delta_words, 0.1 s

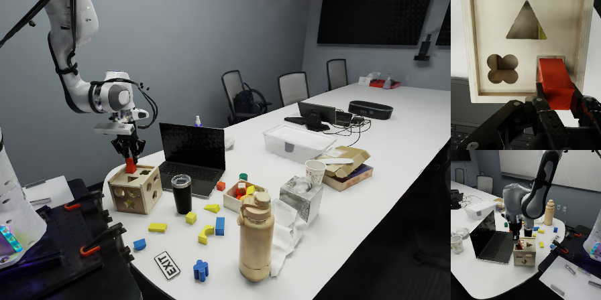R -386 457 861, 0 100 -6, -99 1 17, 29. Camera 629, -1 44 90, 100 2 0

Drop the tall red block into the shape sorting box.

R near 2 tipaway 0 close 25
